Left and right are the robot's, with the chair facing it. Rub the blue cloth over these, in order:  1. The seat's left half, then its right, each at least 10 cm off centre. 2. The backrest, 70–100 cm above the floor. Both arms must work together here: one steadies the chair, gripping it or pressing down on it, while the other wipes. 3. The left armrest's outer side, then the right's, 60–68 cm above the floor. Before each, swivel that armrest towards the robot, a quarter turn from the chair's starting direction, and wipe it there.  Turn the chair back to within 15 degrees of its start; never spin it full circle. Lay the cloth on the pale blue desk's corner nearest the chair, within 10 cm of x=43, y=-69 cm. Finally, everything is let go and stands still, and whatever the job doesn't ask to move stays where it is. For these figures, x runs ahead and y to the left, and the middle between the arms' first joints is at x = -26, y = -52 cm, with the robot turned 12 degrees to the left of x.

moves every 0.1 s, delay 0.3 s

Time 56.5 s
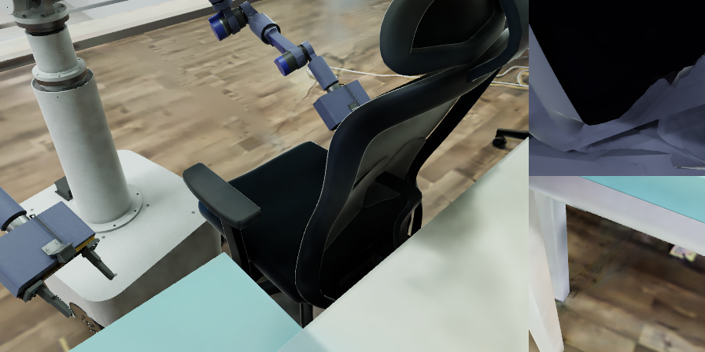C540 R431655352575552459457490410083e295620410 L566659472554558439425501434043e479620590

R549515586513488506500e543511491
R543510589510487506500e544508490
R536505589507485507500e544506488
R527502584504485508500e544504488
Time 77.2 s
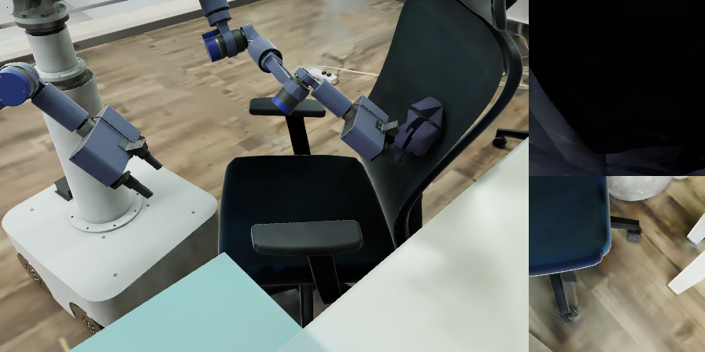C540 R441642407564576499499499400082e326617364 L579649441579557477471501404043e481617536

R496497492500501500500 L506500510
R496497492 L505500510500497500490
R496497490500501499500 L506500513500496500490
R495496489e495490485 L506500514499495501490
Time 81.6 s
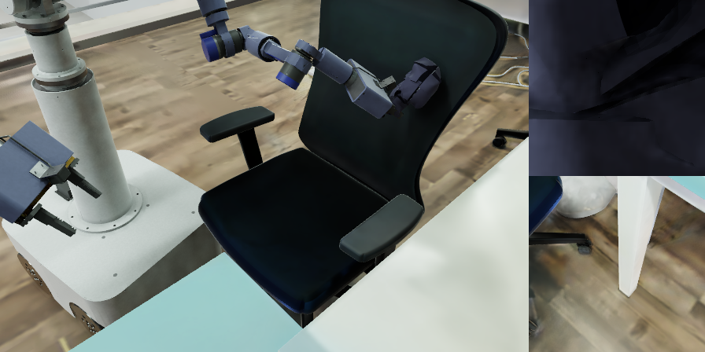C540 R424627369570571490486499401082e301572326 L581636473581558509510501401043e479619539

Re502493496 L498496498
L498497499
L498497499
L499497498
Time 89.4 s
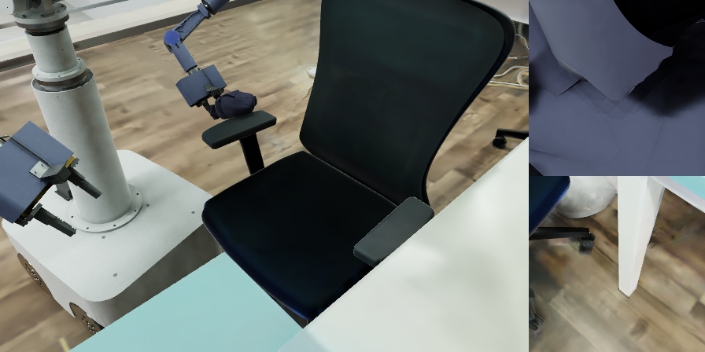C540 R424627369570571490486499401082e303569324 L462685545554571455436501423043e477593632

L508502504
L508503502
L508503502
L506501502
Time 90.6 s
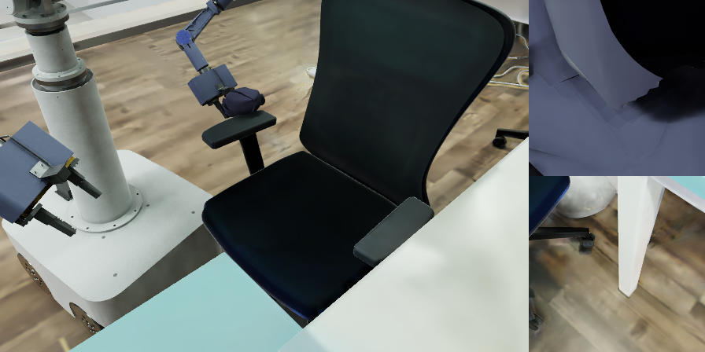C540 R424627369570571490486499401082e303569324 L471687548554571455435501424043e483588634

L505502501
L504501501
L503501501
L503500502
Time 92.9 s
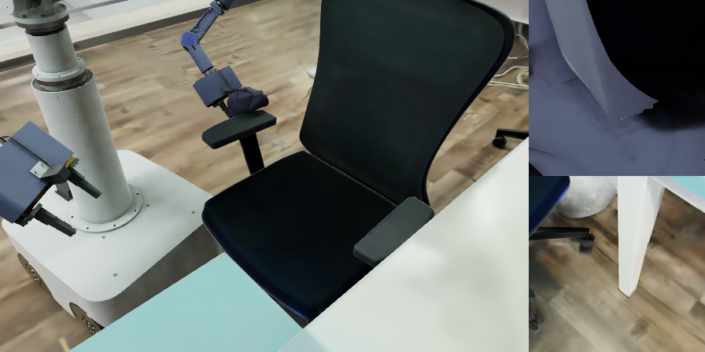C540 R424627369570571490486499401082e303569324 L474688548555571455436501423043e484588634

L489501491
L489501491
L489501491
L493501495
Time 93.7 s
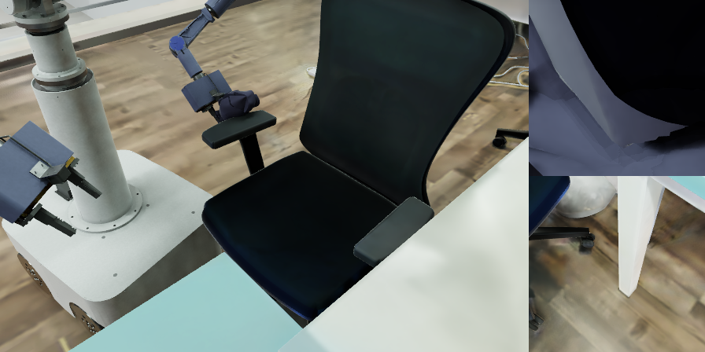C540 R424627369570571490486499401082e303569324 L466689542555571455436501423043e478595630

L489500491
L489500490
L489501490
L492500494
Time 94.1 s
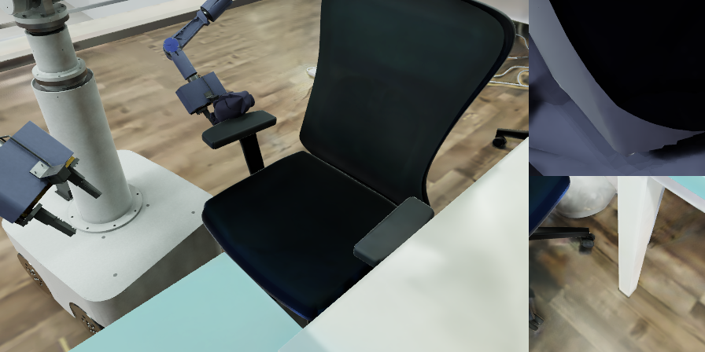C540 R424627369570571490486499401082e303569324 L461689538555571455436501423043e475599628

L492500494
L490500492
L489500491
L489500491
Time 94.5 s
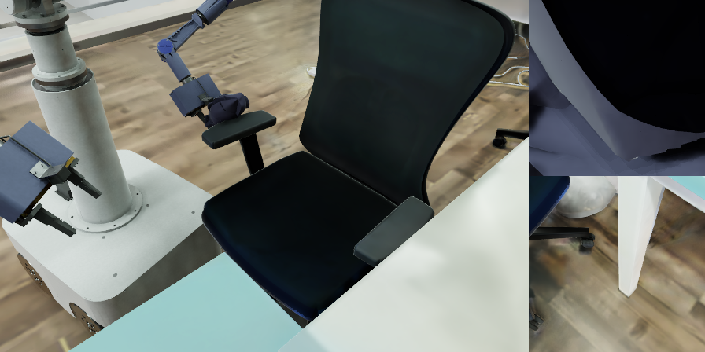C540 R424627369570571490486499401082e303569324 L458689535555571455436501423043e472602625

L489500490
L489500490
L489500491
L493500494
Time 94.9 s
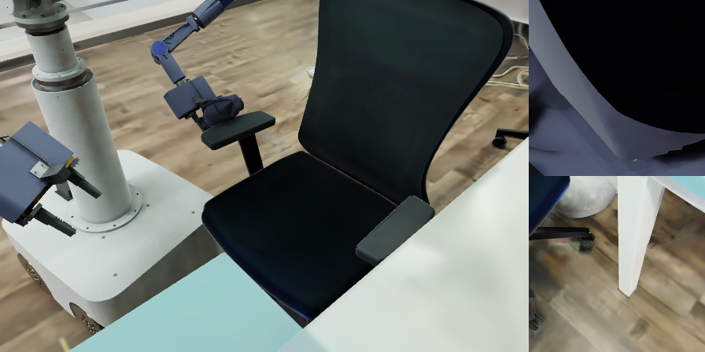C540 R424627369570571490486499401082e303569324 L453689531555571455436501423043e469605623

L502500501
L509500507
L511500508
L512500508
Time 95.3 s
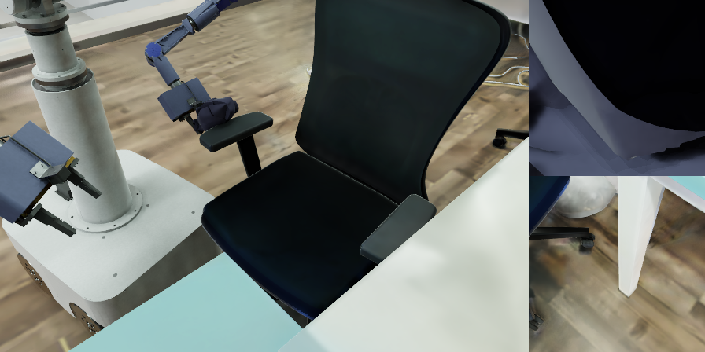C540 R424627369570571490486499401082e303569324 L450689528555571455436500423043e467607621

L512500508
L512500508
L511500508
L511500508
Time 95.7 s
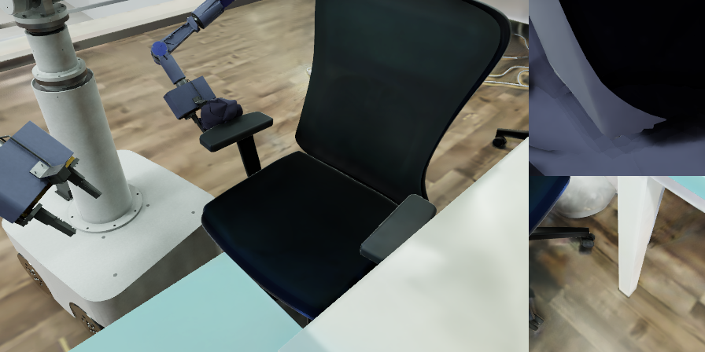C540 R424627369570571490486499401082e303569324 L454689532554571455436501423043e470604623

L507500505
L508500505
L510500507
L512500509
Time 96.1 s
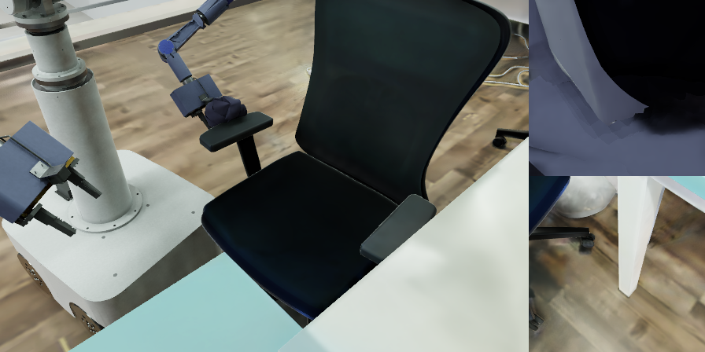C540 R424627369570571490486499401082e303569324 L459689535555571455435502424043e474600626

L512500509
L512500508
L511500508
L512500508
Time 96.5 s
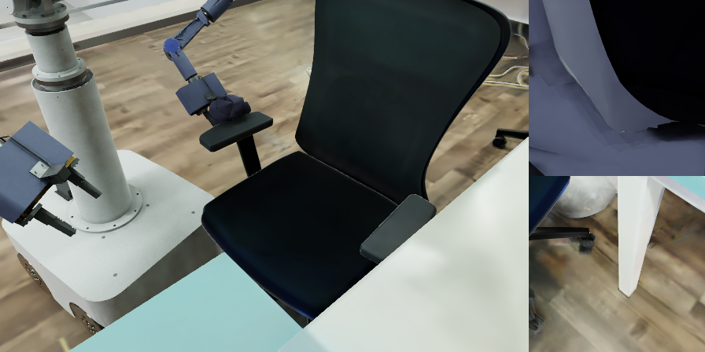C540 R424627369570571490486499401082e303569324 L463689538554571455435501424043e476598628

L512500508
L507500505
L507500505
L510500507
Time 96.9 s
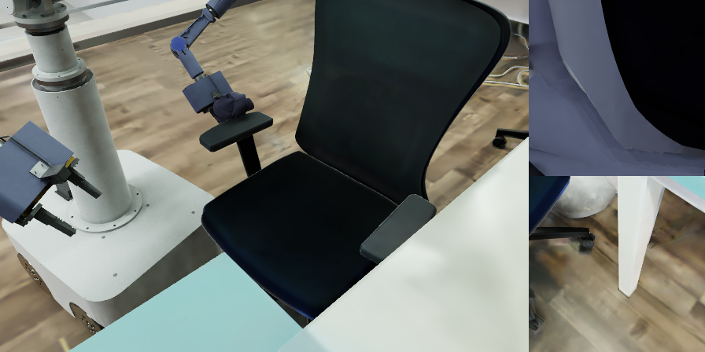C540 R424627369570571490486499401082e303569324 L468690542554571455436501424043e479594630

L512500509
L512500508
L511500508
L511500508
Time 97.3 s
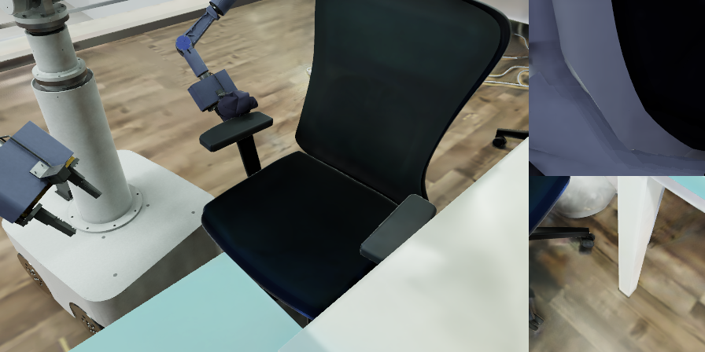C540 R424627369570571490486499401082e303569324 L471690545554571455436501424043e482591632

L512500508
L512500508
L507500505
L493479511
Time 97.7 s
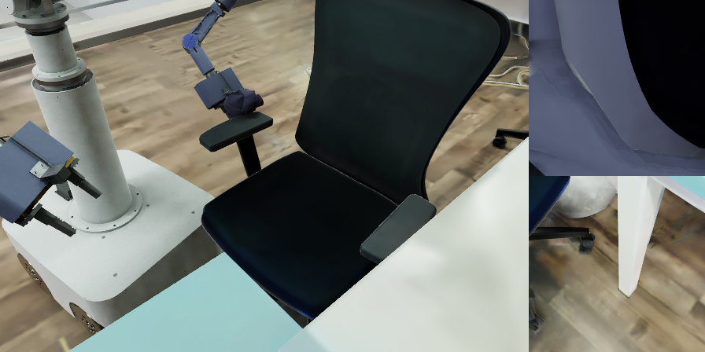C540 R424627369570571490486499401082e303569324 L476690548554571455436501424043e485587634

L483459518
L480454522
L480454523
L480454523
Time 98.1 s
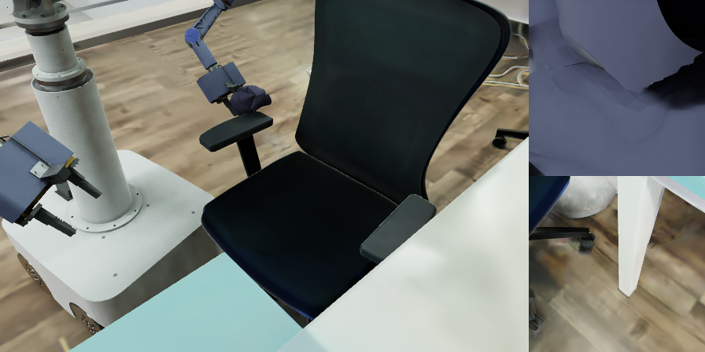C540 R424627369570571490486499401082e303569324 L477683552555570455436501423043e486582637

L480454522
L489474513
L497495504
hold
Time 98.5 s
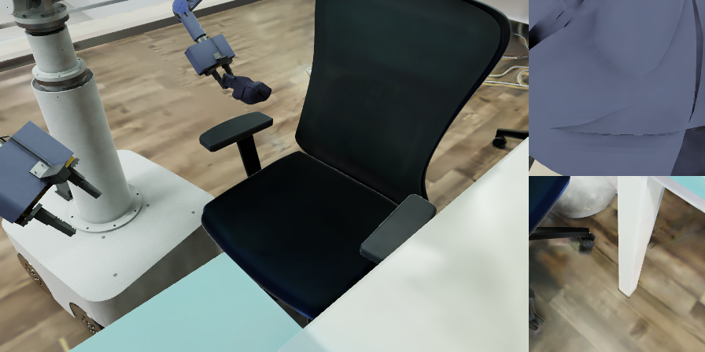C540 R424627369570571490486499401082e303569324 L468663561555570455436501423043e486571644

hold
hold
hold
hold
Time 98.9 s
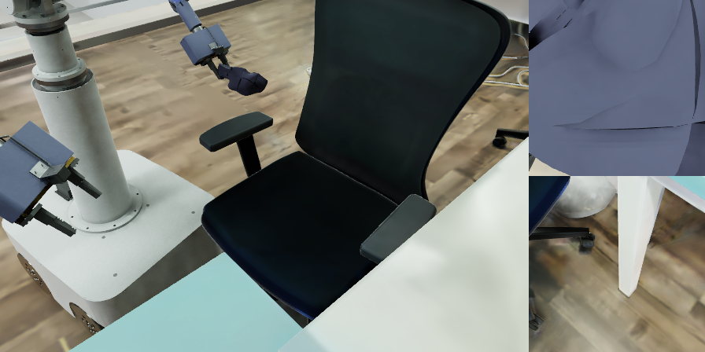C540 R424627369570571490486499401082e303569324 L466658563554571455436501423043e486567645

hold
hold
hold
hold
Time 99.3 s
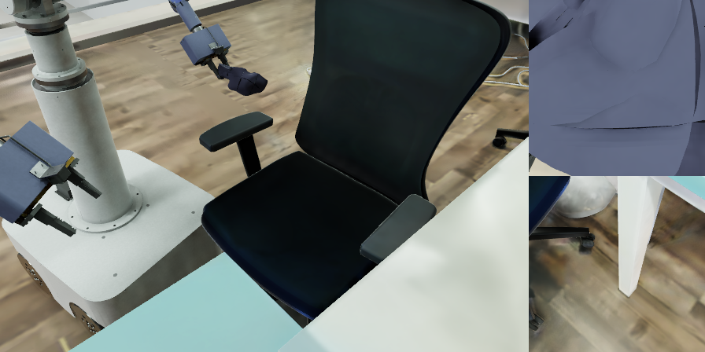C540 R424627369570571490486499401082e303569324 L466658563554571455436501424043e486567645

hold
hold
hold
hold
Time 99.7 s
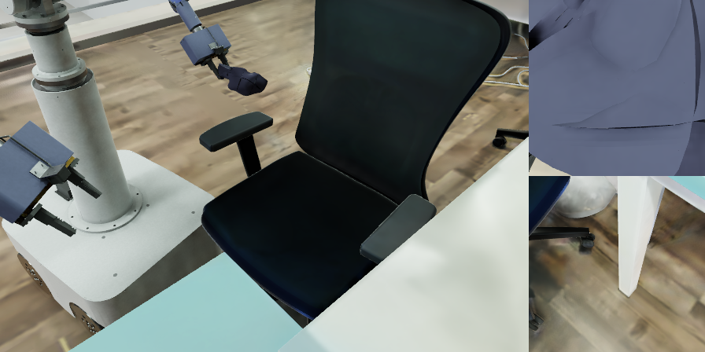C540 R424627369570571490486499401082e303569324 L466658563554571455436501423043e486567645

R503501505500499500460
R505503511500498500460
R506504513500497500460
R506504512500497500460
R506503512501498500462
R506503513501498500478
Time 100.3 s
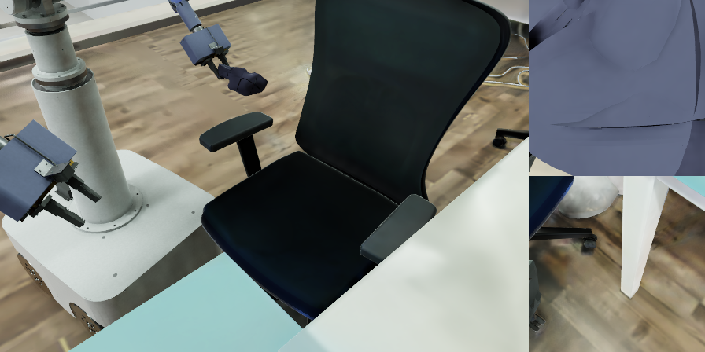C540 R425627371570570491488499401045e304571325 L466658563554571455436501423042e486567645

R506504512500498500494
R505503510500498500500e510505500
R505503510500498500500e511503499
R507503511499497500500
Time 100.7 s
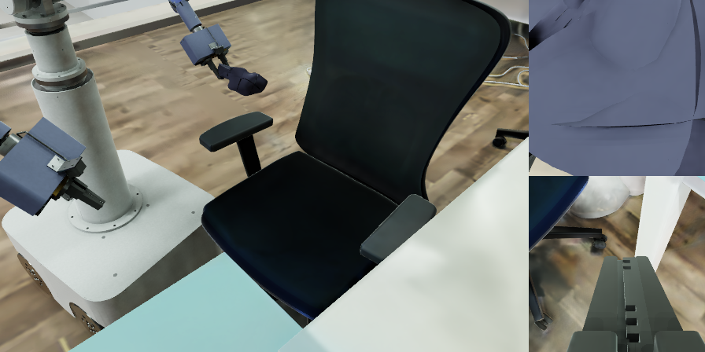C540 R428629376571570493491499400000e308576326 L466658563554571455436501424042e486567645

R507503513500497500500
R506503512500498500500
R506504512500498500500
R506504512500497500500
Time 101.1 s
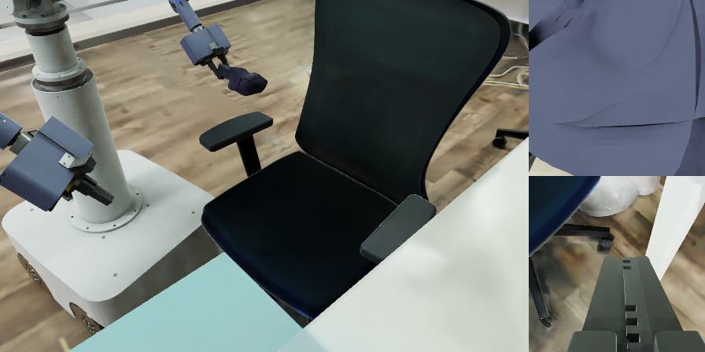C540 R430631382571571496495499400000e312580327 L466658563554571455436501424042e486567645

R506503513500497500500
R505503510
R505503510500498500500e511503500
R506504512500497500500e512503500
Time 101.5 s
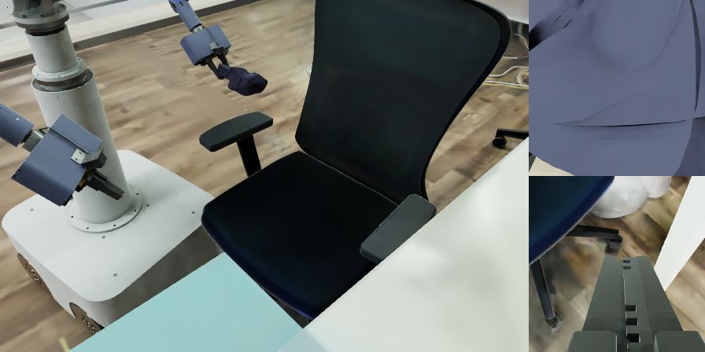C540 R432632386571571498499499400000e316584329 L466658563554571455436501424042e486567645

R506504512500497500500
R506503512500498500500
R506503513500498500500
R507503513500497500500
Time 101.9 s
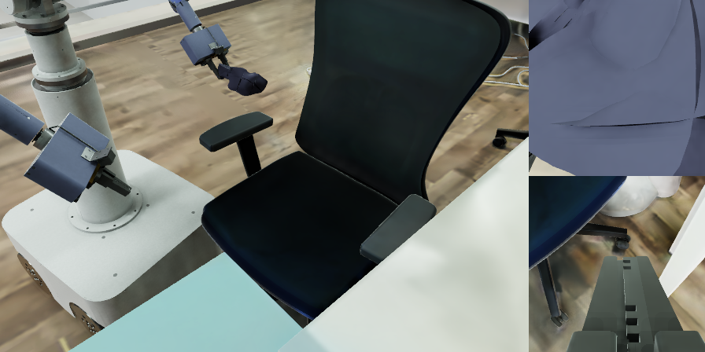C540 R435634391570571501503499400000e320587331 L466658563554571455436501424042e486567645

R507503512500497500500
R505503510
R505503510500498500500
R505504512500497501500
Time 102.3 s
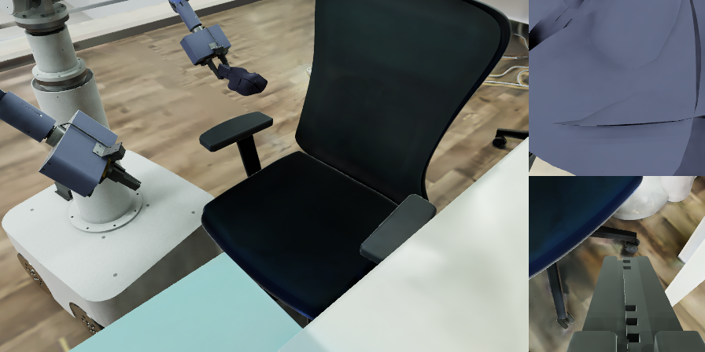C540 R438635397570571504506499400000e324591333 L466658563554571455436501424042e486567645

R506504512
R507503512500498500500
R506503512500497500500e510503502
R506503512500497500500e510503502
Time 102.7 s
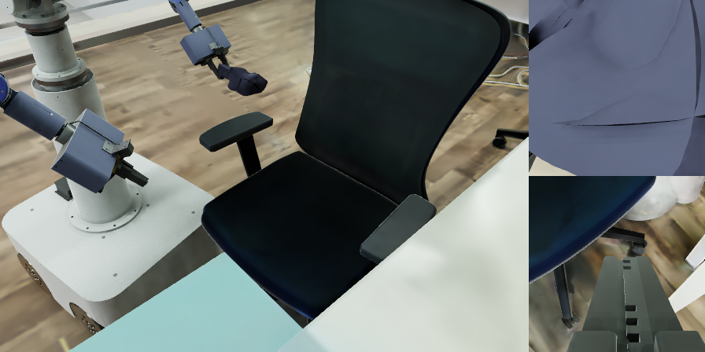C540 R440636401570571505509499400000e328594335 L466658563554571455436501424042e486567645

R507503512500497500500
R505503510
R505503510500498500500
R506503512500497500500
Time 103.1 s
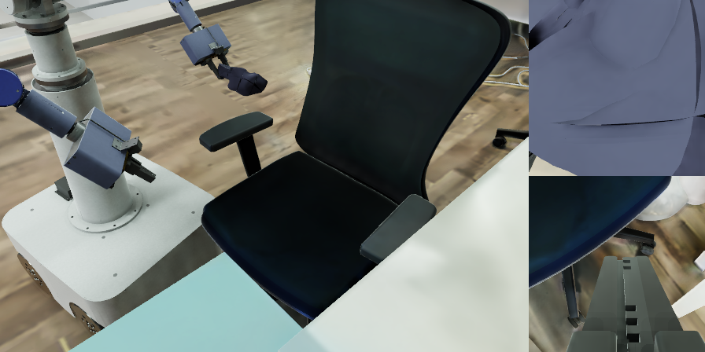C540 R442638406569572508513499401000e332597337 L466658563554571455436501424042e486567645

R506504513
R506504512500498500500
R506503512500497500500
R506503512500497500500
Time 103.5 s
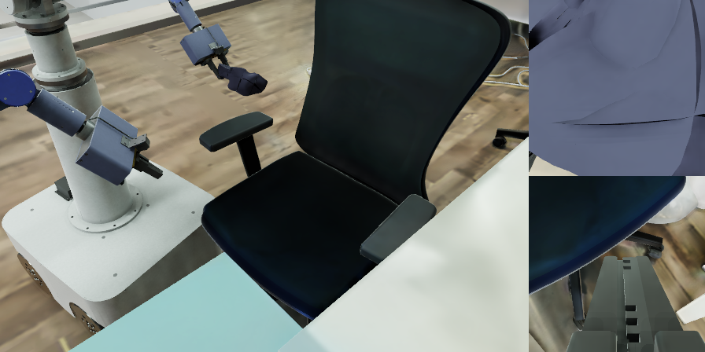C540 R445640410569572510516499401000e335599339 L466658563554571455436501424042e486567645

R506504512
R505503510500498500500
R505503511500497500500
R506503512
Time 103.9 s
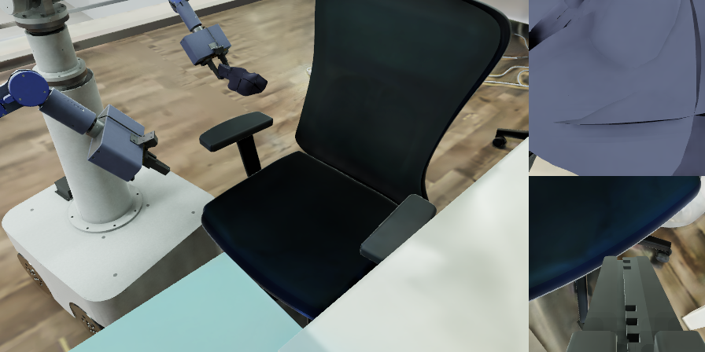C540 R447641416568572513520499402000e339601342 L466658563554571455436501424042e486567645

R507503512500498500500
R506503512500497500500
R506503512500497500500
R506503512500497500500
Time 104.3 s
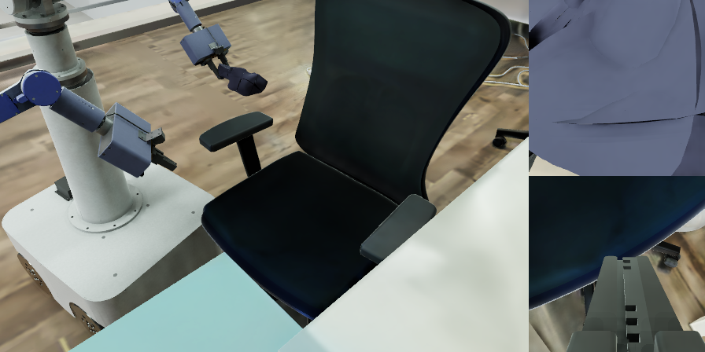C540 R450643421568572515523498403000e343603345 L466658563554571455436501424042e486567645

R506503513
R505503511500498500500
R505503511500497500500
R506503511500497500500
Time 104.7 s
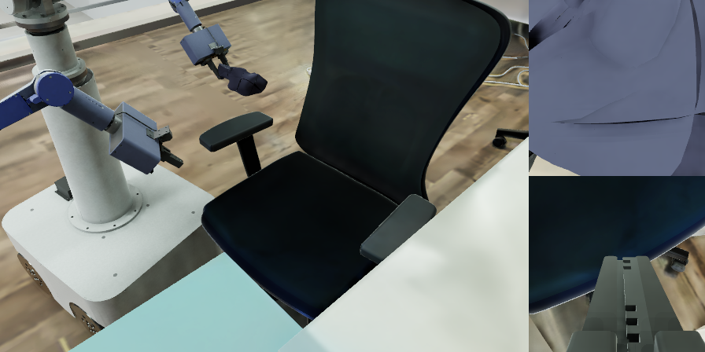C540 R452644425567572518527498404000e346605347 L466658563554571455436501424042e486567645

R506503512
R506504512500498500500
R506504512500497501500
R507503512500497501500
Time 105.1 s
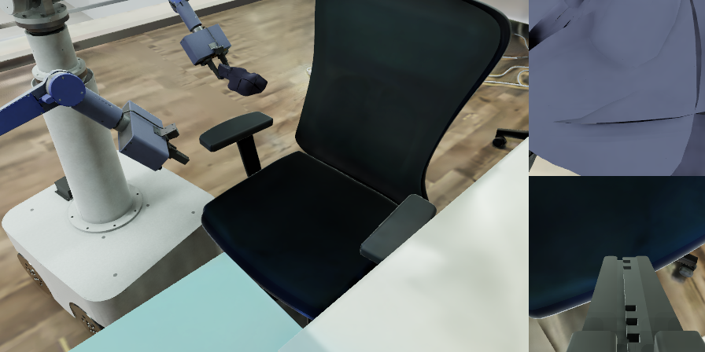C540 R454646430566572520530498405000e350606350 L466658563554571455436501424042e486567645

R507503512
R505503510500498500500
R505503510500497500500
R505503512
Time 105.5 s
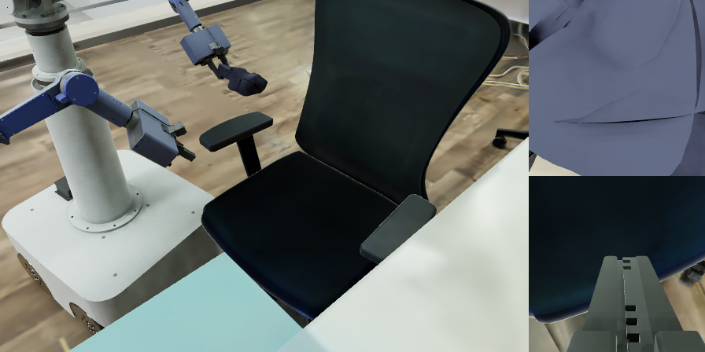C540 R457647435565573522534499406000e354607353 L466658563554571455436501424042e486567645

R506503513500498500500
R506504513500497500500
R506503512500497500500
R506503512
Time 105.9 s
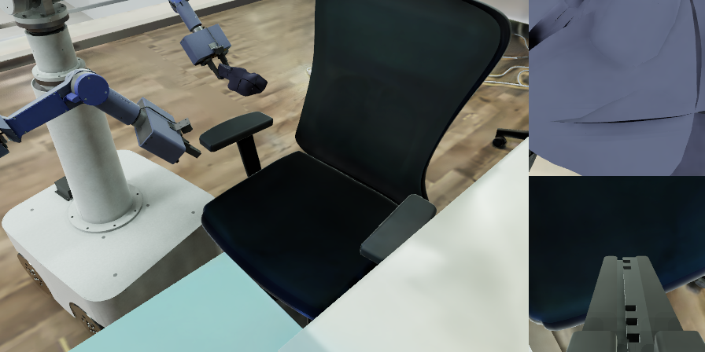C540 R459649441564573525537499407000e357609356 L466658563554571455436501424042e486567645

R506504512500498500500
R505503510500497500500
R505502510
R506503512500498500500
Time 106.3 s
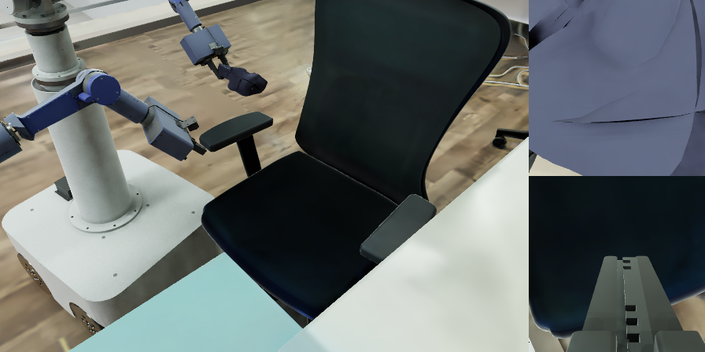C540 R462651445563573527540499408000e360609359 L466658563554571455436501424042e486567645

R506503513500497500500
R506503512500497500500
R506504512500497500500
R506503512
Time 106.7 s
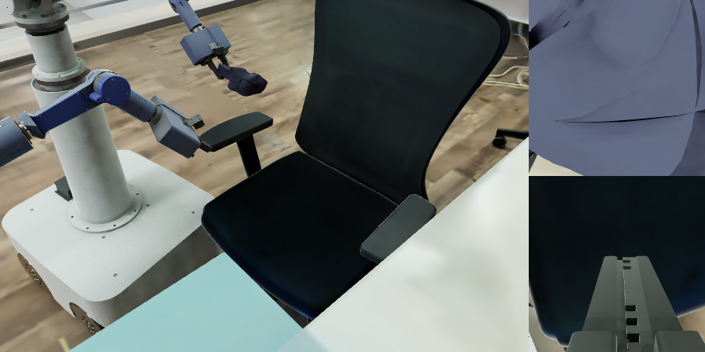C540 R464652451562573529544499410000e364610363 L466658563554571455436501424042e486567645

R506503512500498500500
R505503511500497500500
R505503511
R506503511500498500500
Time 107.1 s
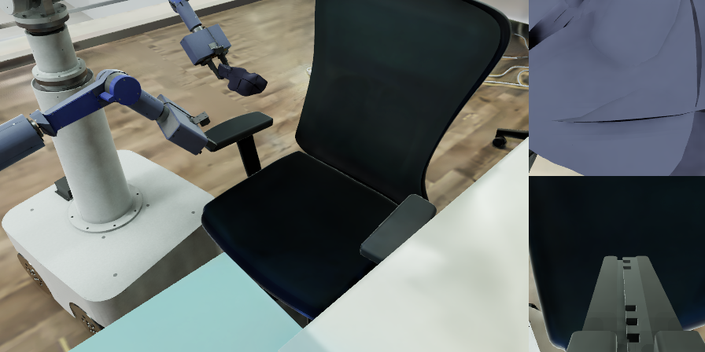C540 R466654455561573531547499412000e367610366 L466658563554571455436501424042e486567645

R506503512500497500500
R506504512500497501500
R506503513500497501500
R506502513
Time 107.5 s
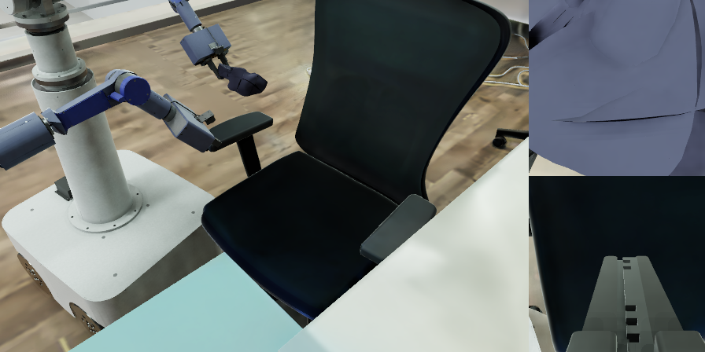C540 R469655461559573533550498414000e371610369 L466658563554571455436501424042e486567645

R506503512500498500500e505502511
R505503511500497500500
R505503510
R506503511500498500500
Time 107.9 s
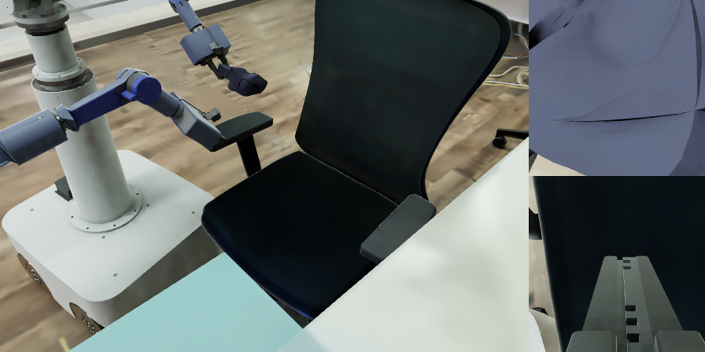C540 R471657465558574535553499415000e374610372 L466658563554571455436501423042e486567645

R506503512500497500500
R506503513500497500500
R506503513500497500500
R506503512
